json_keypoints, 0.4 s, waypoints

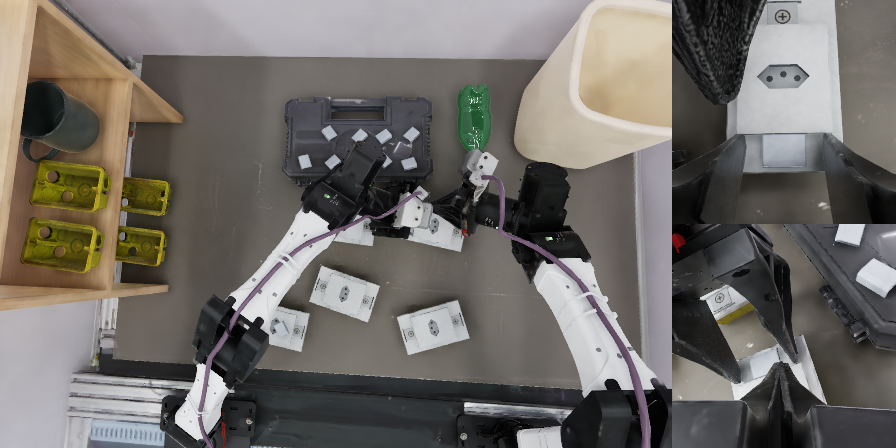R 439 -134 112, 31 87 -39, 84 -44 -31, 0. L 418 -100 66, -17 -86 -49, -98 19 0, 50. Camera 314 -1 861, 11 6 -99, 4 -100 -6
{"right": {"points": [402.2, -237.9, 158.1, 430.8, -129.3, 114.7, 447.7, -138.1, 108.5]}, "left": {"points": [438.2, 2.9, 124.5, 383.8, -93.2, 65.7, 452.8, -106.7, 66.0]}}

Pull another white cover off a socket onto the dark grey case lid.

{"right": {"points": [380.1, -234.3, 121.4, 401.8, -120.4, 89.0, 419.0, -127.5, 81.6]}, "left": {"points": [437.2, 4.1, 110.5, 383.5, -91.4, 50.2, 452.7, -104.5, 50.4]}}
